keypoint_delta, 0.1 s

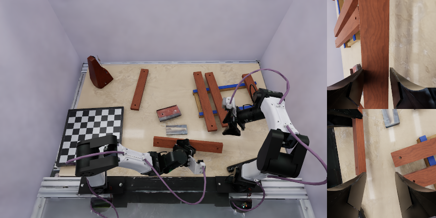R 248 814 382, -77 63 6, 19 13 97, 57. L 83 889 322, 68 49 54, -7 78 -62, 46. Camera 963, -3 86 51, 100 3 0

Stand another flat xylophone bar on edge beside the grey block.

R494511494490480491487493480 L502495500508457531500528473
